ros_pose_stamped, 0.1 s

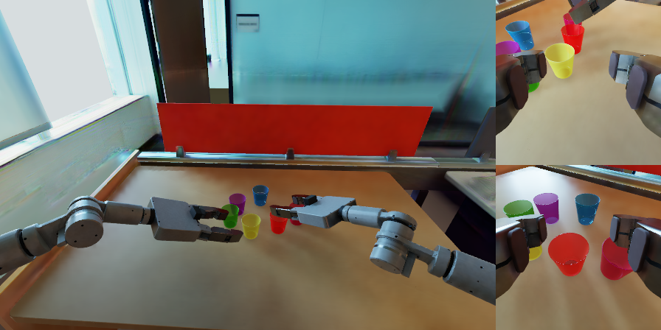R 805 -147 138, 72 50 -48, 55 -83 -3, 101. L 677 61 148, 42 -75 -51, -88 -47 -4, 102. Base. Camera 53 0 755, 87 0 -50, 1 -100 0
right_pose: {position: {x: 0.8045, y: -0.1472, z: 0.1385}, orientation: {x: -0.825, y: -0.241, z: -0.486, w: 0.161}}
right_gripper: {position: 0.1010}
left_pose: {position: {x: 0.6770, y: 0.0608, z: 0.1477}, orientation: {x: 0.740, y: -0.455, z: 0.432, w: 0.242}}
left_gripper: {position: 0.1020}
base: {forward: 0.0000, left: 0.0000, turn_left: 0.000}

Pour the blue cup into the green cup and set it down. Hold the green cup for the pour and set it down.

right_pose: {position: {x: 0.8046, y: -0.1471, z: 0.1382}, orientation: {x: -0.825, y: -0.241, z: -0.485, w: 0.161}}
left_pose: {position: {x: 0.6771, y: 0.0608, z: 0.1479}, orientation: {x: 0.740, y: -0.455, z: 0.433, w: 0.242}}
base: {forward: 0.0102, left: 0.0020, turn_left: 0.001}
